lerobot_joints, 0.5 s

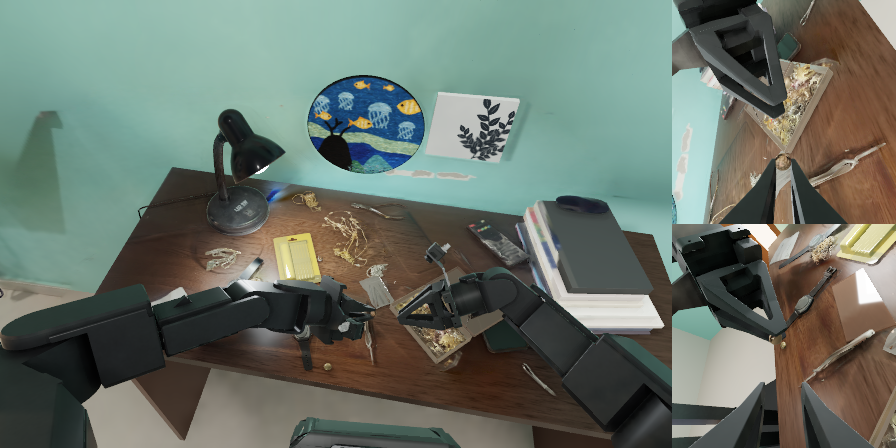R joints -45 32 63 -61 -104 49 60, 439 -90 102, -18 89 -41, 71 -17 -68, 27. L joints 51 -30 -79 89 0 -22 0, 440 -23 102, 27 -84 -47, -71 15 -69, 11. Camera 35 25 811, 65 2 -76, 7 -100 3
{"right_j1.pos": -44.7, "right_j2.pos": 32.3, "right_j3.pos": 62.7, "right_j4.pos": -60.7, "right_j5.pos": -103.5, "right_j6.pos": 49.3, "right_j7.pos": 60.4, "right_grip.pos": 27, "left_j1.pos": 50.7, "left_j2.pos": -30.3, "left_j3.pos": -78.6, "left_j4.pos": 88.7, "left_j5.pos": 0.4, "left_j6.pos": -22.5, "left_j7.pos": 0.4, "left_grip.pos": 11}

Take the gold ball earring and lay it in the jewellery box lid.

{"right_j1.pos": -44.8, "right_j2.pos": 29.2, "right_j3.pos": 62.8, "right_j4.pos": -57.8, "right_j5.pos": -105.0, "right_j6.pos": 50.4, "right_j7.pos": 61.2, "right_grip.pos": 26, "left_j1.pos": 51.1, "left_j2.pos": -29.3, "left_j3.pos": -78.7, "left_j4.pos": 86.9, "left_j5.pos": -1.0, "left_j6.pos": -21.8, "left_j7.pos": 3.2, "left_grip.pos": 6}
